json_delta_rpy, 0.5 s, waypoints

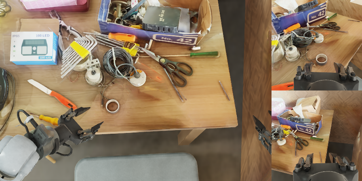R 294 -335 215, 78 21 -59, 26 -97 -1, 46. L 346 126 86, 49 -58 -65, -76 -64 0, 61. Camera 116 11 1077, 29 -1 -96, -5 -100 0

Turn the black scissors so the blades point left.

{"right": {"position": {"x": -0.4, "y": 0.1, "z": -1.7}, "rotation": {"roll": -0.1, "pitch": 0.2, "yaw": 0.2}, "grip": 0.50}, "left": {"position": {"x": -1.2, "y": 2.9, "z": 3.8}, "rotation": {"roll": 0.1, "pitch": -0.3, "yaw": 0.0}}}
